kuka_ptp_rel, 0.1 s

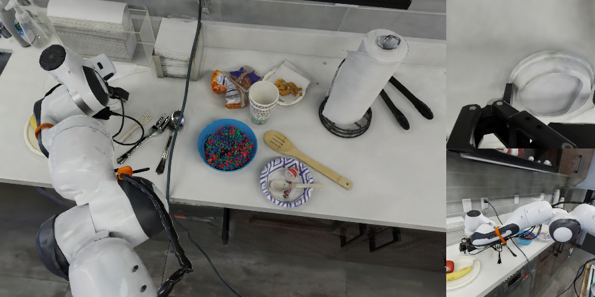R joints 27 68 -5 -50 -10 135 42, 803 315 10, 34 -7 -94, 19 98 0, 88. Camera 162 -67 915, 45 1 -89, 2 -100 0

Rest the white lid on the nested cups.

PTP_REL {A1 -0.04, A2 0.03, A3 0.03, A4 0.10, A5 -0.02, A6 -0.05, A7 -0.02}
GRIP(88.0)
